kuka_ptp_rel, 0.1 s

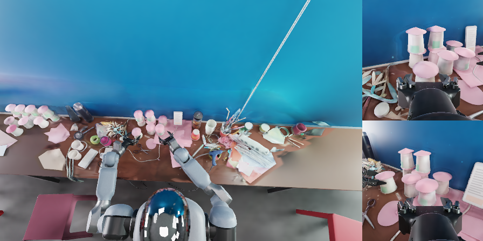R joints -39 80 -15 89 25 -33 9, 586 122 65, 71 52 -47, 59 -81 0, 76. L joints 64 -57 -37 -92 -21 26 28, 579 338 59, 83 -31 -47, -35 -94 0, 77. Camera 46 -36 1277, 48 1 -88, 4 -100 1

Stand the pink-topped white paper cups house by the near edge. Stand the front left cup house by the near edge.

R: PTP_REL {A1 2.52, A2 0.32, A3 -2.09, A4 -3.48, A5 1.76, A6 2.16, A7 0.22}
R: GRIP(75.5)
L: PTP_REL {A1 -0.91, A2 -0.41, A3 0.83, A4 1.44, A5 0.43, A6 -0.81, A7 -0.06}
L: GRIP(76.4)
